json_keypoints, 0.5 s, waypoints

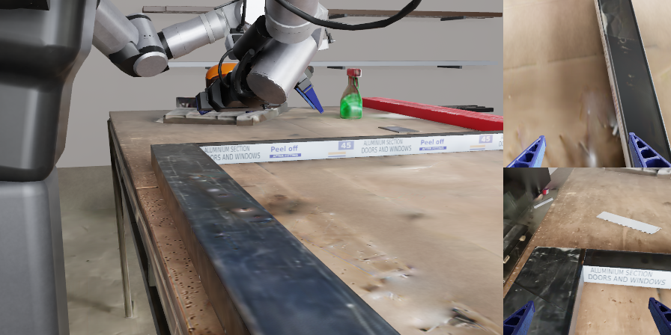R 309 180 137, -16 94 -29, 99 17 0, 91. L 580 409 114, 64 -2 -77, -9 -99 -5, 66. Camera 114 -859 249, 23 95 -21, 97 -23 0
{"right": {"points": [328.5, 66.7, 172.1, 254.2, 170.2, 137.1, 363.5, 189.1, 136.7]}, "left": {"points": [503.1, 412.0, 206.8, 575.7, 366.6, 112.4, 583.4, 452.1, 116.4]}}

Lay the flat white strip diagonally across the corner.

{"right": {"points": [328.4, 66.7, 172.0, 254.4, 170.3, 137.0, 363.2, 189.2, 136.7]}, "left": {"points": [392.4, 510.6, 189.0, 398.2, 468.0, 69.1, 428.6, 547.8, 72.6]}}
